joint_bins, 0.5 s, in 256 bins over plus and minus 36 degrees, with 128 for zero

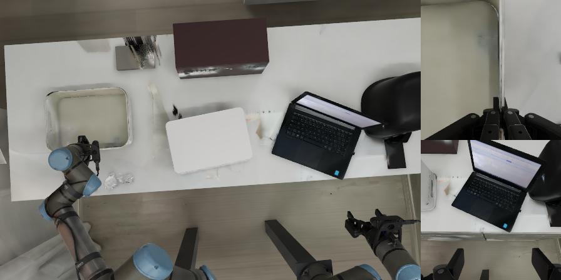R joints -74 -54 -112 -79 83 15, 366 -376 406, 45 -3 -89, -1 -100 2, 88. L joints -53 -125 -80 -59 87 127, 673 619 96, 11 -1 -99, -99 2 -11, 4. Camera 611 111 1552, 4 -1 -100, -9 -100 0

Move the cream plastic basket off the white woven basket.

128 128 128 128 128 128 255 128 126 126 133 128 128 90
